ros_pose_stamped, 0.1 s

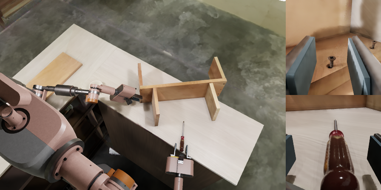R 441 -463 28, 90 43 -7, 43 -90 0, 57. L 529 -109 104, 52 -60 -61, -39 47 -80, 24. Camera -19 -521 1362, 40 28 -87, 57 -82 0
right_pose: {position: {x: 0.4411, y: -0.4633, z: 0.0277}, orientation: {x: -0.713, y: -0.162, z: -0.664, w: 0.152}}
right_gripper: {position: 0.0567}
left_pose: {position: {x: 0.5286, y: -0.1095, z: 0.1038}, orientation: {x: -0.307, y: 0.842, z: -0.415, w: 0.157}}
left_gripper: {position: 0.0237}

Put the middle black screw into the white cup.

right_pose: {position: {x: 0.4371, y: -0.4390, z: 0.0519}, orientation: {x: -0.708, y: -0.181, z: -0.661, w: 0.170}}
right_gripper: {position: 0.0553}
left_pose: {position: {x: 0.5365, y: -0.1160, z: 0.0953}, orientation: {x: -0.310, y: 0.840, z: -0.417, w: 0.158}}
left_gripper: {position: 0.0224}
